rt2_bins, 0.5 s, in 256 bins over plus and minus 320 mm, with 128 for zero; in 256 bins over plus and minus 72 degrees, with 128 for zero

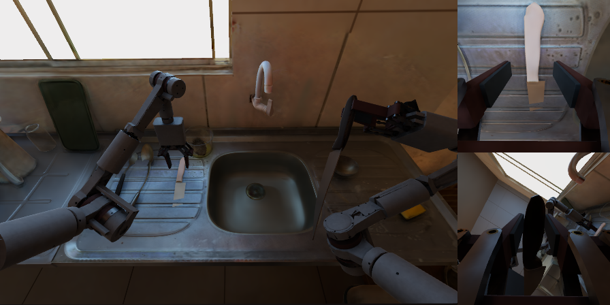R 481 -251 388, 24 95 19, 51 4 -86, 28. L 628 188 55, -7 0 -100, 0 -100 0, 55. Base. Head 0 46. Camera 113 0 648, 70 1 -72, 0 -100 -1

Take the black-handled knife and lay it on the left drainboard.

0 128 128 128 128 128 128 255 128 87 139 99 119 111 71 128 128 128 128 128
